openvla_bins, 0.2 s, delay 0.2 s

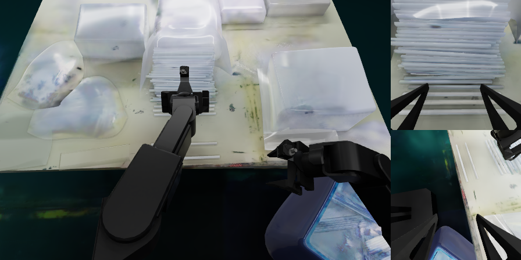R 198 102 583, -64 23 73, 17 -89 43, 74. L -32 -104 756, -2 -27 96, 100 -2 2, 99. Camera 1280, 2 -43 -90

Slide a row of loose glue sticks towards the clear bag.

128 128 128 128 128 128 190 128 133 128 123 127 128 255
